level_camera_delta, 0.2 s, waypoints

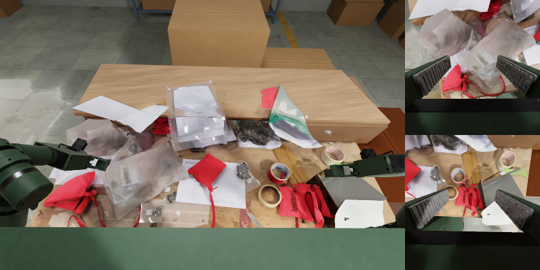R 438 562 256, 1 95 32, 100 -1 0, 85. L -360 583 323, -3 88 47, 94 19 -28, 85. Base. Head 0 54. Camera 849, 0 81 59, 100 -1 0

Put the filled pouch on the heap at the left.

R500500500 L537512492511518509496 B500500500
